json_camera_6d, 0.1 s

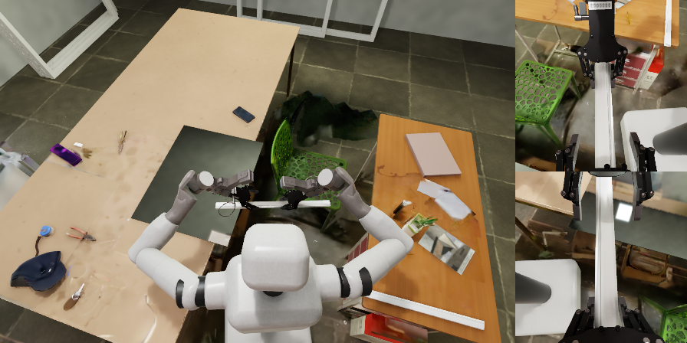R 111 139 1189, -64 43 64, -2 -84 54, 31. L -8 118 1154, 77 33 55, 3 84 -54, 69. Camera 1288, -1 -54 -84
{"right": {"position": [0.111, 0.139, 1.189], "rotation": [-0.772, -0.332, -0.542, -0.017, -0.841, 0.541], "gripper": 0.031}, "left": {"position": [-0.008, 0.118, 1.154], "rotation": [0.636, -0.432, -0.639, 0.028, 0.841, -0.541], "gripper": 0.069}}

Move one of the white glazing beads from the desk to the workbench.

{"right": {"position": [0.111, 0.139, 1.189], "rotation": [-0.772, -0.332, -0.542, -0.017, -0.841, 0.540], "gripper": 0.000}, "left": {"position": [-0.001, 0.123, 1.163], "rotation": [0.637, -0.431, -0.639, 0.028, 0.841, -0.540], "gripper": 0.064}}
